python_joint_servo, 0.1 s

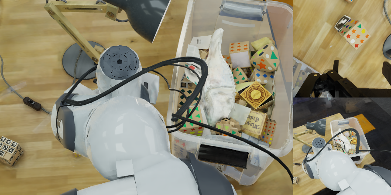R joints -7 6 -8 -141 8 164 55, 534 -143 221, 29 -5 -96, 94 21 27, 75. Camera 1 22 1237, 44 -21 -87, -42 -91 0
arm.servo_j([-0.117, 0.102, -0.139, -2.468, 0.142, 2.870, 0.961])
arm.gripper.move(0.075)

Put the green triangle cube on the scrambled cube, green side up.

arm.servo_j([-0.180, -0.014, -0.135, -2.431, 0.285, 2.633, 0.402])
